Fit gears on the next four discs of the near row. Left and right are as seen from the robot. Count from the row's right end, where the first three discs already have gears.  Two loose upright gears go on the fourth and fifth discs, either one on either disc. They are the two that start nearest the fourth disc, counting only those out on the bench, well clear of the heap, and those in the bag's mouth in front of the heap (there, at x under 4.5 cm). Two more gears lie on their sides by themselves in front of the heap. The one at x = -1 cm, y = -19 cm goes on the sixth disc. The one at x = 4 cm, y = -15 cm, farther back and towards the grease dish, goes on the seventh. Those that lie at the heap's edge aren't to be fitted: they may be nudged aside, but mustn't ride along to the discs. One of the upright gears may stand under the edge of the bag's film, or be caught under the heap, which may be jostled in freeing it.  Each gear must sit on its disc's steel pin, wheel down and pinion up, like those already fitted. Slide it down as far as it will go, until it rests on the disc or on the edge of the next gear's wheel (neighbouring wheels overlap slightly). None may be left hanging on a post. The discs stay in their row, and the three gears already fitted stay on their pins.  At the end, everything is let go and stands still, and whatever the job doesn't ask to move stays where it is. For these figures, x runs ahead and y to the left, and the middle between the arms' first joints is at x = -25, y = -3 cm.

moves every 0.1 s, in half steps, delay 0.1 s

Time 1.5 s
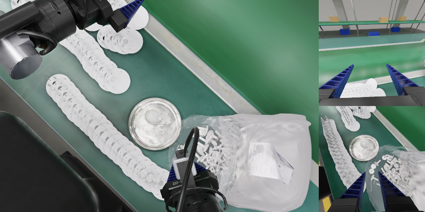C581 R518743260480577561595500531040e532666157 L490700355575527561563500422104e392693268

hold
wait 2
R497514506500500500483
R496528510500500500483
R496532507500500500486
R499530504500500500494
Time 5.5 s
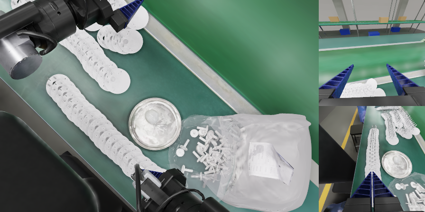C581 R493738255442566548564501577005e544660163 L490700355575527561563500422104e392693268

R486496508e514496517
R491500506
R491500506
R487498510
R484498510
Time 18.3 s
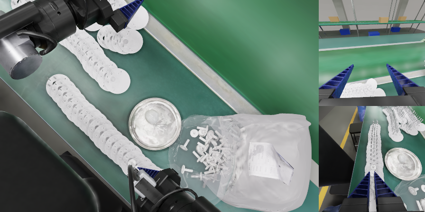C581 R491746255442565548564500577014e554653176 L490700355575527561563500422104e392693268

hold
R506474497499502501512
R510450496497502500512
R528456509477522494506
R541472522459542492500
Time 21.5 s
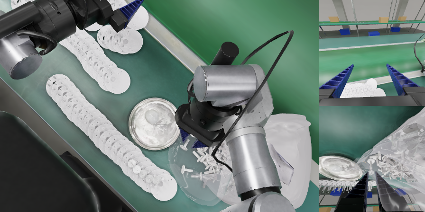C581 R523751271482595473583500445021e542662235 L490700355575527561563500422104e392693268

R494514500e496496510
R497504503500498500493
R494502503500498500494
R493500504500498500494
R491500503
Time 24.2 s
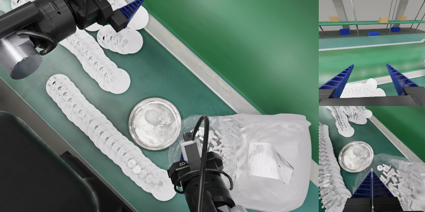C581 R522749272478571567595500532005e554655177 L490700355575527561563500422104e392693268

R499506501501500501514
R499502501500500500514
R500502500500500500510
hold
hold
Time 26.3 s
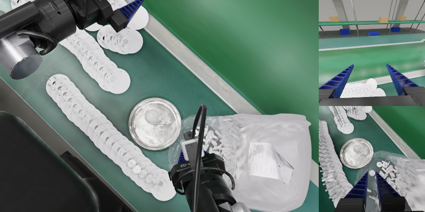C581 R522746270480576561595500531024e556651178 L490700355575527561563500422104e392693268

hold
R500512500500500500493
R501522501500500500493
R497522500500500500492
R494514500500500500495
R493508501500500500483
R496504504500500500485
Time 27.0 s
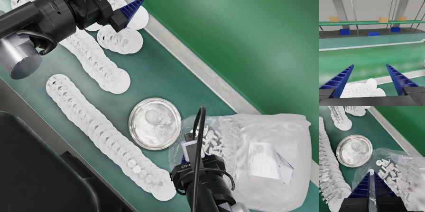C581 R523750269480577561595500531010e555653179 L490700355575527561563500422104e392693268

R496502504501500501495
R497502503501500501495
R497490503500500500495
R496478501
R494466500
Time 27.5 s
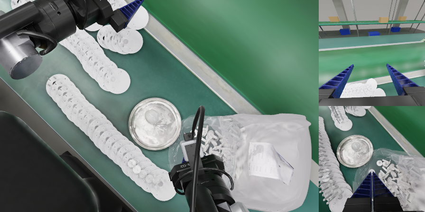C581 R522749269480577561595500531005e555653178 L490700355575527561563500422104e392693268

R494464497
R487468496
R485472493
R490486493
R499496499
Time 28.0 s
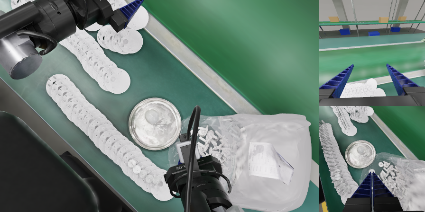C581 R520741268480577561595500531005e556649176 L490700355575527561563500422104e392693268

hold
hold
R479484495503488503495
R455470491507476504495
R418472485510460507495
R394482477511450509495
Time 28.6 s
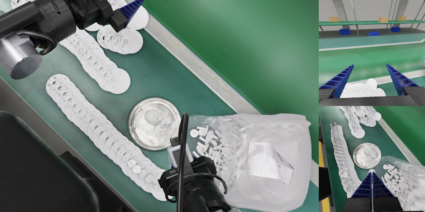C581 R512738267470574560590500544005e557646177 L490700355575527561563500422104e392693268

R396492476511450509495
R400500477511452509495
R427504485507464507495
R451504489504476504495
R476502495503488503495
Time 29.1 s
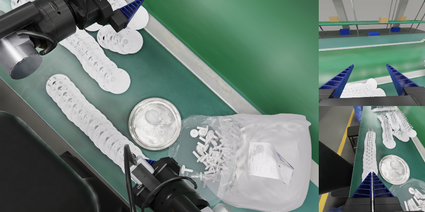C581 R489736261443566549566500575005e561643188 L490700355575527561563500422104e392693268

R490500498
Re499506496
R496500501e497508494
hold
hold
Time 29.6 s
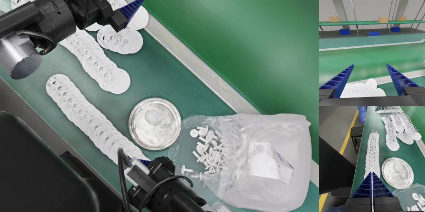C581 R487736261441565548563501577005e561644190 L490700355575527561563500422104e392693268

hold
hold
R494500506
R489500508
R487500510
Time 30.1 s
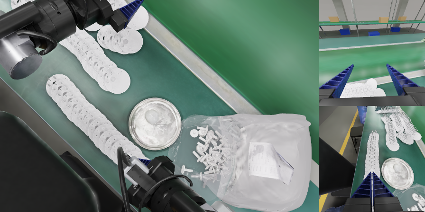C581 R487736262441565548563501577005e561644191 L490700355575527561563500422104e392693268

R487500510
R489500505
R489502505
R487502507
R487502510
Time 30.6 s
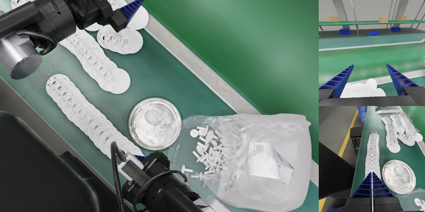C581 R484737264441565548563501577005e560648191 L490700355575527561563500422104e392693268

R491504506
R497506503
R499508501
R497508500
R497506500
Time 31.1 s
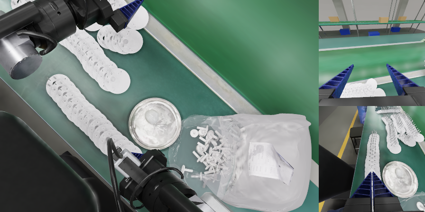C581 R483738265441565548563501577005e559650192 L490700355575527561563500422104e392693268

R499506501
R497506500
R497506500
R497506500
R499510501
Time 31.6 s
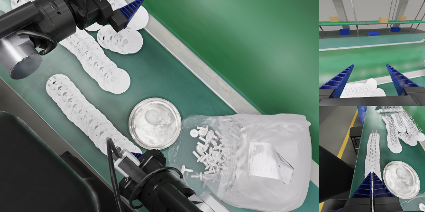C581 R482740265441565548563501577005e559652192 L490700355575527561563500422104e392693268

R497514500
R497514500
R497514500
R497512500
R497512497
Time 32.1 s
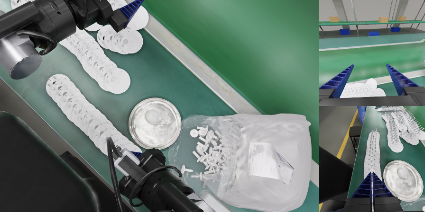C581 R482743266441565548563500577005e558654193 L490700355575527561563500422104e392693268

R496514499
R497516500
R499508499
hold
hold
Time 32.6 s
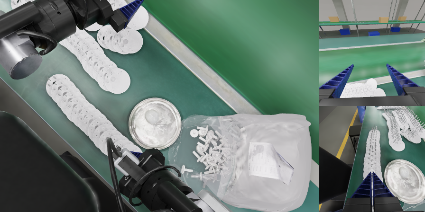C581 R482745266441565548563500577005e557655194 L490700355575527561563500422104e392693268

hold
R499500499501500501514
R499500499501500501509
R501502499500500500505
hold
hold
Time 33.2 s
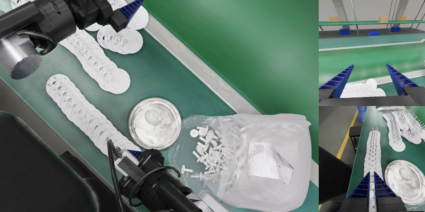C581 R481745266440564548563500577014e557655193 L490700355575527561563500422104e392693268

hold
R507476496499500499512
R514450495499498499512
R558454488495480483506
R598476477488464467500
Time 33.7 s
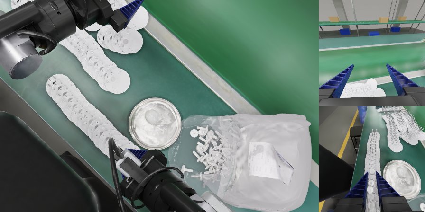C581 R484740264440567545561501579025e559649194 L490700355575527561563500422104e392693268

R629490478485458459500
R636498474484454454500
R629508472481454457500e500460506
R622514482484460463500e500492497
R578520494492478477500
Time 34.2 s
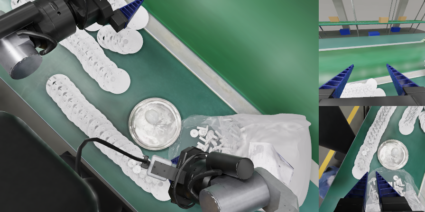C581 R513740257456589513526498596025e563626208 L490700355575527561563500422104e392693268

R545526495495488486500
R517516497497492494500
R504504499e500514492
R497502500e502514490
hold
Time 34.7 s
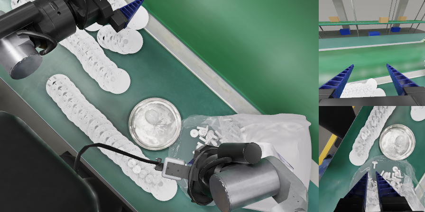C581 R522743256463593507517500598025e563628209 L490700355575527561563500422104e392693268

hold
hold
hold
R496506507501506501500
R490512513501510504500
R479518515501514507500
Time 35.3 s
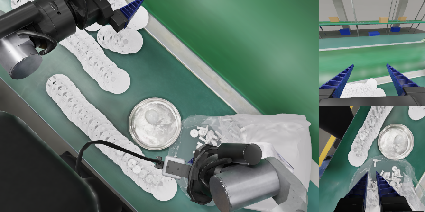C581 R522744257463593508521499598025e563630208 L490700355575527561563500422104e392693268

R474522519501516507500e497548486
R476522518501516507500e496554482
R473522518501518510500
R481524512503508506494
R491526503501500501494
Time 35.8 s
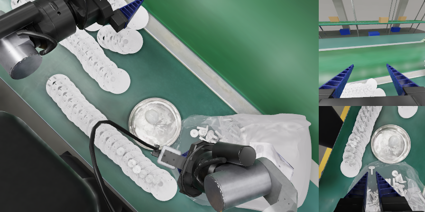C581 R517749261459590515535500594024e562638206 L490700355575527561563500422104e392693268

R494520500499500501493
R494514500e496522493
R494508500500498500493e496518490
R494502500501498501494
R493500501501500501494
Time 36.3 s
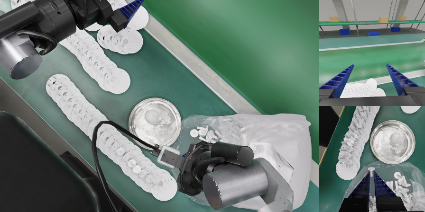C581 R517753261459590515535500594012e561642206 L490700355575527561563500422104e392693268

R494500500
R496500499499500501491
R496500499499498501493
R499500501500500500495
R496500501500500500495
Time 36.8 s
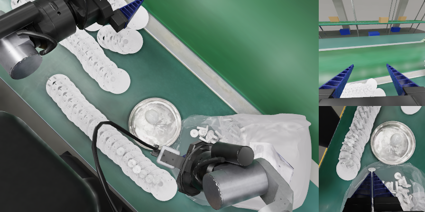C581 R517753261459590515535500594005e561643206 L490700355575527561563500422104e392693268

R496500501500498500495
R496500499
hold
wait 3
R501484499490512490495
R503466500479522478495
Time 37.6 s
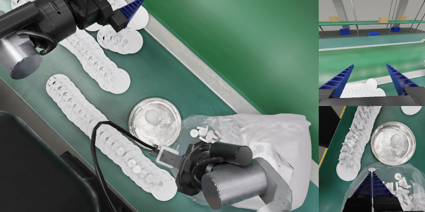C581 R517753261461591514537501593005e561642208 L490700355575527561563500422104e392693268

R501470501469528468495
R507484499460538461495
R509490497457540458495
R514490503458540457495e445532607
R516490502457542455495e431540601
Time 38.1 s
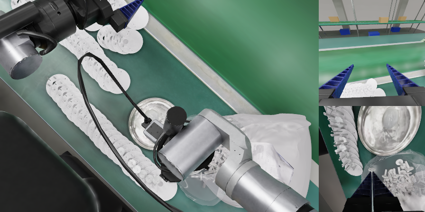C581 R519748259494599488569513572005e554641228 L490700355575527561563500422104e392693268

R513492502457546455495
R514496503461542460495
R516498502464538463495
R513510502475528471495
R507524502483520480495
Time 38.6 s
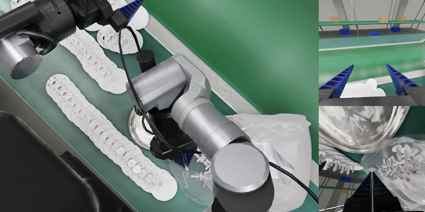C581 R521746258517585451592504538005e534651250 L490700355575527561563500422104e392693268

R504520496490512490495
R501514499
R503506500500502500514
R500504500500500500514
R500502500500500500510
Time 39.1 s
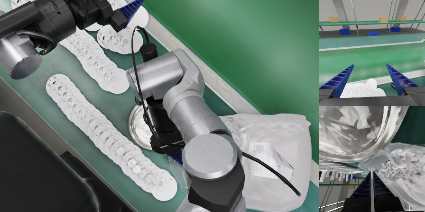C581 R522750258519581445595500532012e526656253 L490700355575527561563500422104e392693268

hold
hold
hold
hold
R499490501517500506507
R500480503534500512507
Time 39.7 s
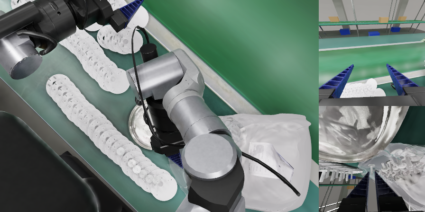C581 R521750258518583446595500531019e528655251 L490700355575527561563500422104e392693268

R504474504553500518500
R494478506568498524500
R493482501572498525500
R489492497569498525500
R487498493566500525500e554498325
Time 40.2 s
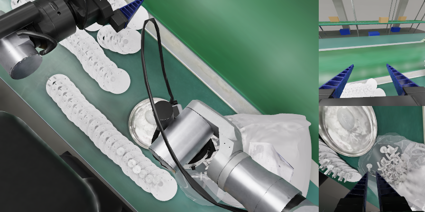C581 R522746262502600500595498530024e555642225 L490700355575527561563500422104e392693268

R489498491566502525500e527510312
R490498493562502524500
R493500490555502522500
R499502490539504515500
R507504487525504509500
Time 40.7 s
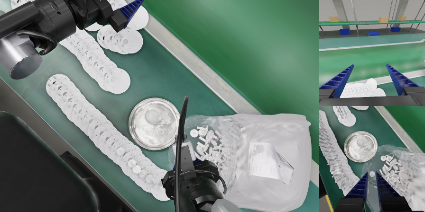C581 R520746263483582555595499530024e560643185 L490700355575527561563500422104e392693268

R507500496513502504500
R511504495
R507498502
R506498500
R506498500
